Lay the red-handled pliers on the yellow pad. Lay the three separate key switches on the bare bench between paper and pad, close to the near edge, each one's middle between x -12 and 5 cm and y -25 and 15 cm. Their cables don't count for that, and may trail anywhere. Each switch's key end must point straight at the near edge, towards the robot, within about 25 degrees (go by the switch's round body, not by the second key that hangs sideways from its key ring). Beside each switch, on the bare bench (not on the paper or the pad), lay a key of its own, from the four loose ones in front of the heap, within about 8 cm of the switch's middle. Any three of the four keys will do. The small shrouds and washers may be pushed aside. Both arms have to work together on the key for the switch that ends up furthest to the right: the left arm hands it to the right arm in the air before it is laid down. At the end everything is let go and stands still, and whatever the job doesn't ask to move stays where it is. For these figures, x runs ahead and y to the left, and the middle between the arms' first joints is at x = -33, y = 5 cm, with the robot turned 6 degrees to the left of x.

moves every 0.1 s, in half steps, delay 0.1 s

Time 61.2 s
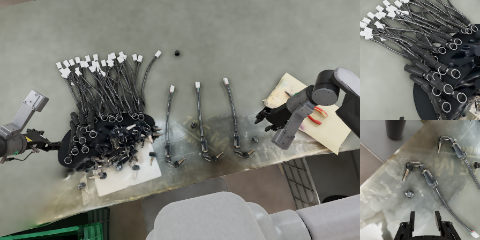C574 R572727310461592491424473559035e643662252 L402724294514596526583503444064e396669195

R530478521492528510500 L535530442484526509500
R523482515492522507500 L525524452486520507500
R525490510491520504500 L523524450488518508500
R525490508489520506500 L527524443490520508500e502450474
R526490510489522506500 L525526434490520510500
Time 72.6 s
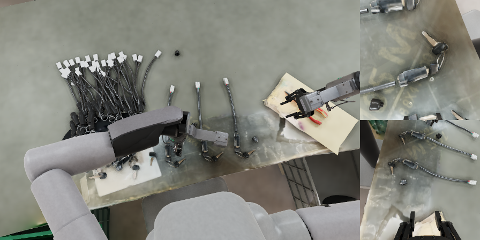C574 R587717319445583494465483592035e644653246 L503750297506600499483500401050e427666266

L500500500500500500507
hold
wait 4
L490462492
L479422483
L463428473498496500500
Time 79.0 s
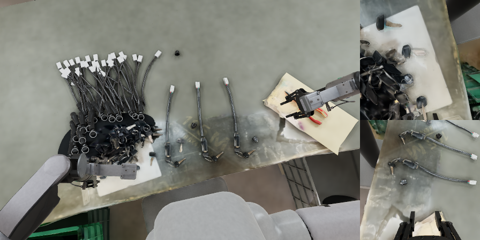C574 R587717319445583494465483592035e644653246 L435739269498600504499504400037e395654197

L506502491
L503502495
hold
hold
hold
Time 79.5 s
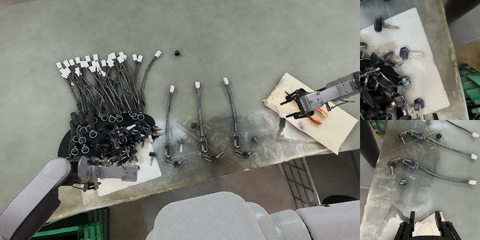C574 R587717319445583494465483592035e644653246 L435739268499600504500504400037e395655196

L500504500498500498507
L500510500498500498507
L498510502500500498504
L500512502
L500514502500502498500
L500510500
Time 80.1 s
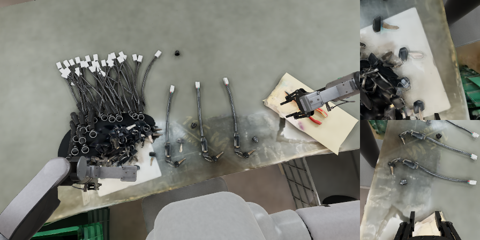C574 R587717319445583494465483592035e644653246 L435741268501600504499504400043e395655196

L500510502
L499512504
L500512502500502498500e500510500
L500512500e500510500
L500514498
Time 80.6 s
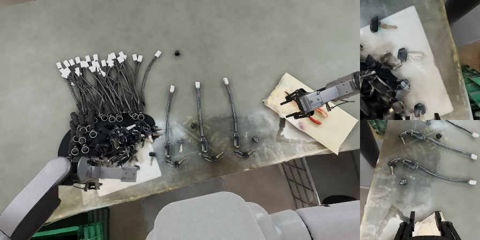C574 R587717319445583494465483592035e644653246 L435744268502600504498504400043e395656197

L500510502
L500510502
L500512502
L500512500
L502512500
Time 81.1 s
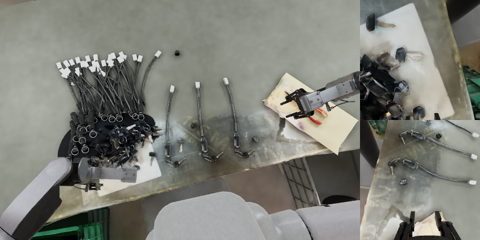C574 R587717319445583494465483592035e644653246 L435747268502600504498504400043e395656197

L502512502
L500510502
L500508502
L500508502
L500508502
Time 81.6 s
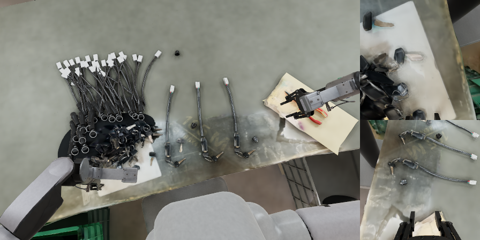C574 R587717319445583494465483592035e644653246 L435749268502600504498504400043e395656199

L500508500
L500508500
L500508502
L500508502
L500500500
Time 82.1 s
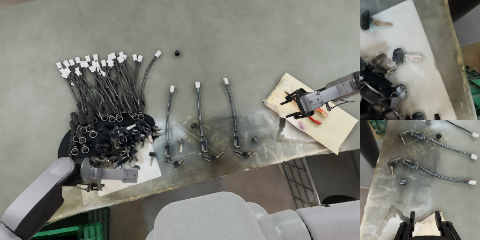C574 R587717319445583494465483592035e644653246 L435751268502600504498504400044e395656199

hold
hold
hold
hold
L500502500500500500460
L500502500500500500460
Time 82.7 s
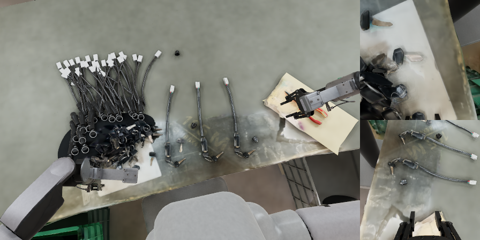C574 R587717319445583494465483592035e644653246 L436751267502600504498504400038e395656199

L499502504502500500469
L500502502500500500479
L500502502500500500479
L500502502500500500479
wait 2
L516464502498502498490
L532426503498506498490
L551434509501510496490
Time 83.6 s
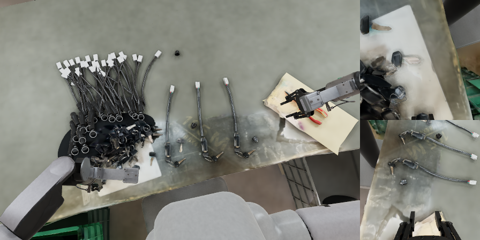C574 R587717319445583494465483592035e644653246 L439744267503600501496502400023e395655201

L563462510499512494490
L567476505497512495490
L568484509499512496490
L572490506497514493490
L571492503495514493490
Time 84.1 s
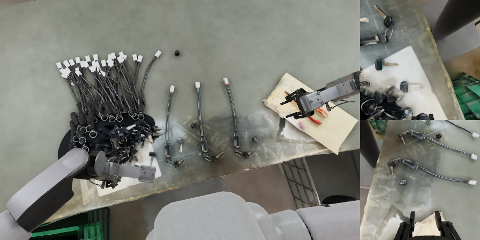C574 R587717319445583494465483592035e644653246 L456738268510600499487500401023e396650212

L571494505497514493490
L572498508499512494490
L572498508497512493490
L572498510497512493490
L571498514502512492490
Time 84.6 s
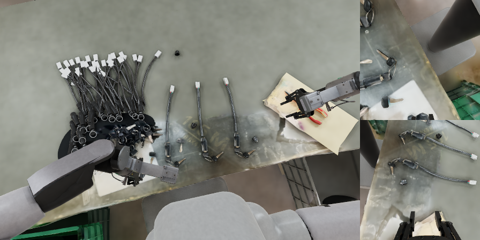C574 R587717319445583494465483592035e644653246 L474737270516599495477498403023e399648229

L571498514502512492490
L570498516500512492490
L571500520502512492490
L571500522504512493490
L569500523504512493490
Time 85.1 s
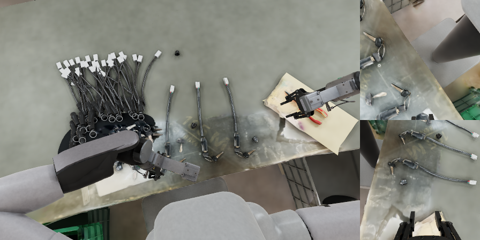C574 R587717319445583494465483592035e644653246 L492737274522597494467502406023e406650244

L570500528504510491490
L570498528504510491490e534526549
L568500527506510493490e535528545
L567500529506510493490
L567500531506510491490
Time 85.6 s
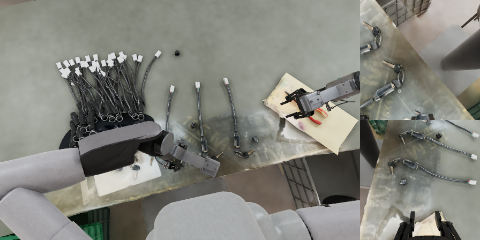C574 R587717319445583494465483592035e644653246 L507737281528596497460508409023e414654255

L566500535508510492490
L566502535508510492490
L566502535508510492490
L564508535508508493490
L562510532508508493490e543532528
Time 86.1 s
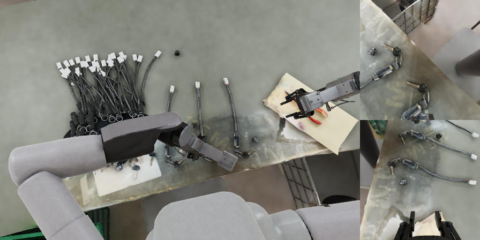C574 R587717319445583494465483592035e644653246 L525737291535594501453519414023e425658265

L557510529506508493490e538532523
L542508515501506494490
L526516512
L521522509502502498490
L517524506
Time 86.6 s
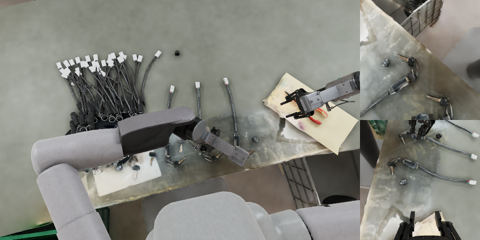C574 R587717319445583494465483592035e644653246 L534741297538592503450524417023e432663269

L514520503502502498490
L511516505
L509512504
L509510504500502498490
L509510504
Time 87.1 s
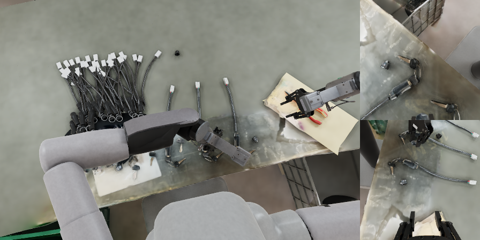C574 R587717319445583494465483592035e644653246 L537745298539592504449525418023e435665271

L510512502
L510510502
L506506501
hold
hold
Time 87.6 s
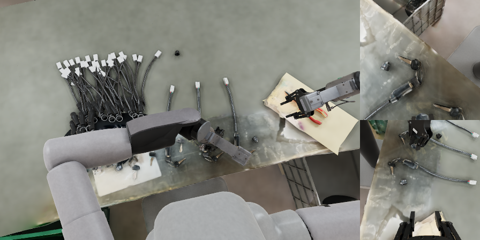C574 R587717319445583494465483592035e644653246 L538747298539592504449525418023e436666271

hold
L502500500500502498518
L502500500500502498518
L500500500500500500514
hold
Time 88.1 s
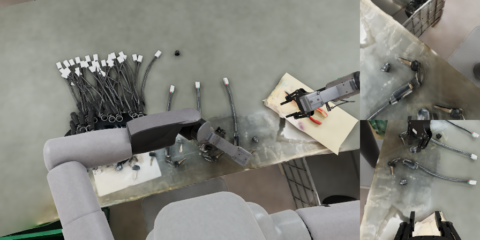C574 R587717319445583494465483592035e644653246 L538747298540592504448526418038e436666271

hold
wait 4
L488460497502506502500
L478422497505512505500
L461426500509522506500
L446454496510530508500
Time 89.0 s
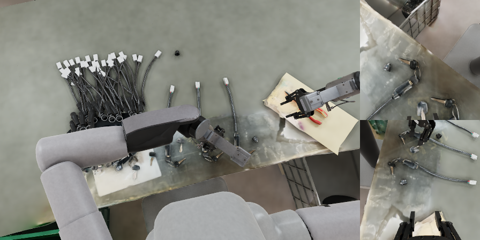C574 R587717319445583494465483592035e644653246 L535736297538592502440527424038e433660270

L435476496510532512500
L436486494510532512500
L436492494508532512500e472478479
L436496492508532512500
L438498492508530512500
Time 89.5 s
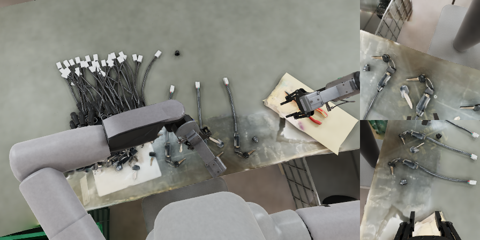C574 R587717319445583494465483592035e644653246 L519733295529596500418525449038e426651265

L436500492508532512500
L436502492508532510500
L436504492508532512500e480468477
L438506492506532511500e486466480
L440506495508532512500
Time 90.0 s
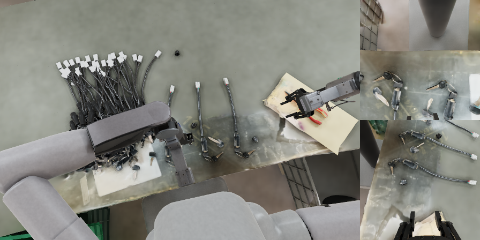C574 R587717319445583494465483592035e644653246 L503734293519598498404518479038e420646260

L438508494508532512500
L441510491506532510500
L444510492504528509500
L455508492502524509500e491482484
L464506496503520507500e494480489
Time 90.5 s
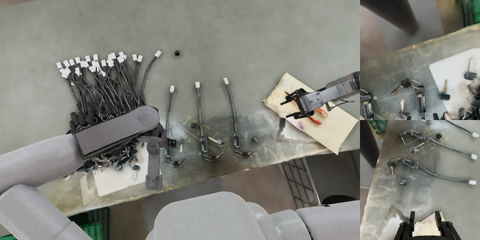C574 R587717319445583494465483592035e644653246 L489736291510600499401510507038e416643255

L478502499503510505500
L484502498502508502500
L482504498502510502500
L482504496502510502500
L486502497502508502500
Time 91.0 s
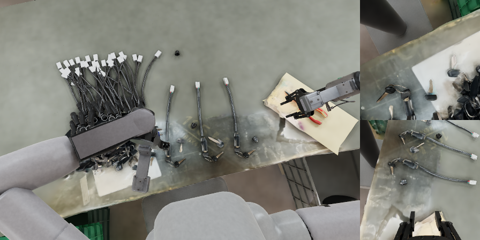C574 R587717319445583494465483592035e644653246 L483737291506600501402506517038e415641253

L488502497502508502500e501490496
L488502497502508502500e501490496
L486502497502508502500
L490502498500506502500
L494502499
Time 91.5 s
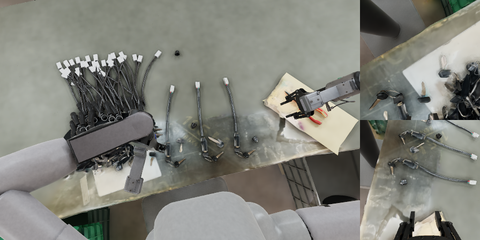C574 R587717319445583494465483592035e644653246 L480738290504600501403504524038e414641252

hold
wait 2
L497516495500498500500
L496532491500494500500
L497538487
L500534490
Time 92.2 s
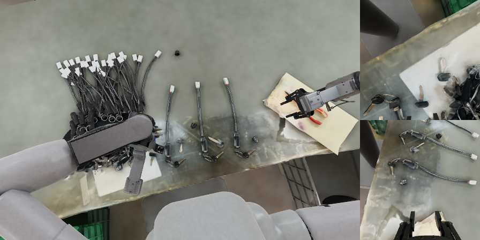C574 R587717319445583494465483592035e644653246 L479742289504600502402503522038e414642252

L499528494500498500500
L501516496
L503514497
L502514498
L501516496
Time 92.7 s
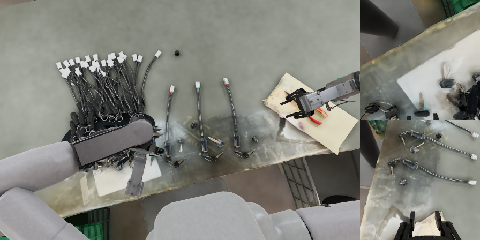C574 R587717319445583494465483592035e644653246 L479747288504600502402503521038e413646253

L502514498
L502514498
L502514498
L502510498
L502504498
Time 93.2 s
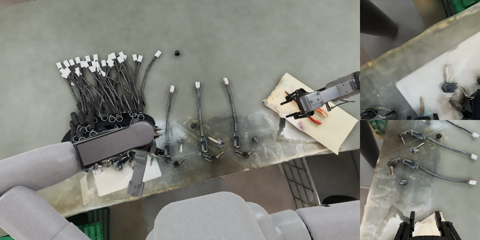C574 R587717319445583494465483592035e644653246 L479750288504600502402503521039e414647254

hold
hold
hold
L500504500498498500461
L500506500498498500461
L503504497500500500472
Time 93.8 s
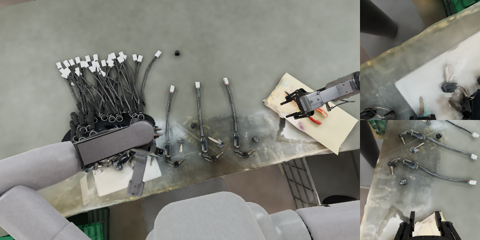C574 R587717319445583494465483592035e644653246 L479751289503600501402503520029e414648254

L503504497500500500472
L503504497500500500472
L501504496
L501504496
L501504496
L501502496
L501502496
L501504496
L501504496
R491500496500504502495 L506474499497494497490
R481500494500508502495 L512444501497490495490
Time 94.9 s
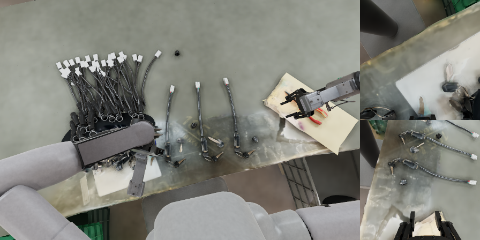C574 R586716319444583495467483593034e644653246 L480750287505600499402505518029e414647254

R481500492500506502500 L508436512501490496490
R477500491501506504500 L517452516499480494490
R472500490501508504500 L527464516496470491490
R468500487499508504500 L533472520494468489490
R468498489499508506500 L533478520494468489490
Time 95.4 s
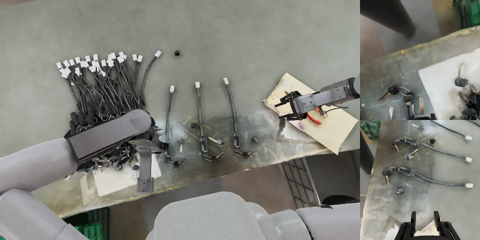C574 R580716317441581500474482595031e644650243 L487738290514599497401514496029e414642253

R470498489499506506500e498476491 L531484517492466490490
R470500489501508504500e498474491 L531488515490468490490
R472506486499508504500 L533490516490468490490
R470502485497506505500 L533490516490468490490
R470500487497508503500 L534492514488468489490
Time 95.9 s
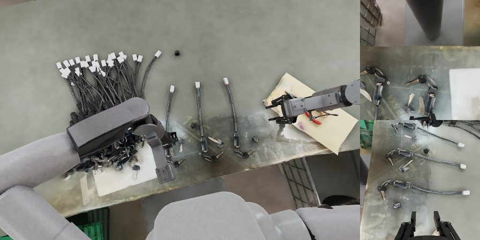C574 R572716315437578504482481596031e644647240 L496735294525597495409522465029e416643255

R468500489497508503500 L534492514488466489490
R468500487497506505500 L535490516488468489490
R468500489497506505500 L538490515488468489490
R470500489497508505500 L537490516488468489490
R468498489497508505500 L538490515488468489490
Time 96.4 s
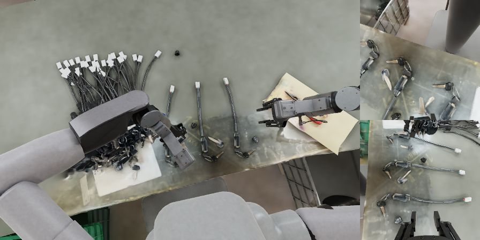C574 R564716313434575507490482598031e644646239 L505733298537593493427524436029e417646257

R468500489497506505500 L538490515488468489490
R468498489497506505500 L538492513489468487490
R468498489495506505500 L538490515487468487490
R467498491495506505500 L538490513486468489490
R467498491497506505500 L538490515486470489490e503532507
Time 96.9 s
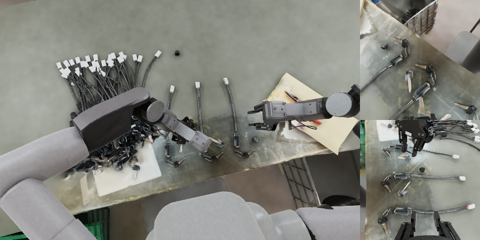C574 R557715311432573509497485599031e644646239 L513731301547588495450522416029e418650259

R466498488494506507500 L538490513484470488490e503536507
R466500488492506507500 L540490513485468486490
R467500491495506505500 L540490513485470486490
R479500493 L523494505492484492490
R481498492497500503500 L521494507493486494490
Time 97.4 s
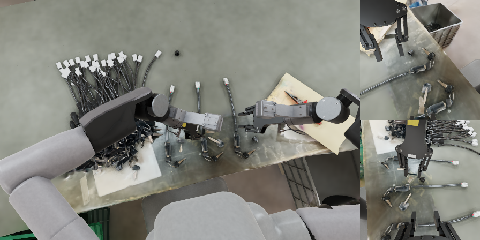C574 R549715309429570510503490599031e644648241 L523729305557582498478513403029e419657260

R479498495495502503500 L525492510490482492490
R479500493495504503500 L525492508490484492490
R486498497 L513496505495490495490
R489498495 L511494505495492495490
R488498497498502502500 L514494503493490494490
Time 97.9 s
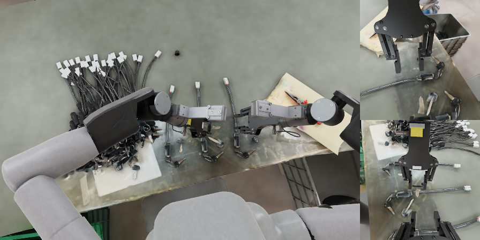C574 R546715308428569509506493600031e644649242 L527727306562578500491507401029e420660261

R486498497 L513496505495490495490
R488498497497502503500 L514496503495492495490
R486496497 L514494503493492496490
R488500497 L513494505493492496490
R491500496 L509496504497494497490e500518498
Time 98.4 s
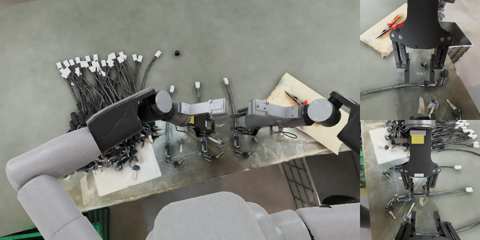C574 R543715307427568509508495600031e644649243 L531727308565576500499501400029e421663262

R495498497 L504498501e498514498
hold
hold
hold
R489508504496498501500
R482518506493494503500
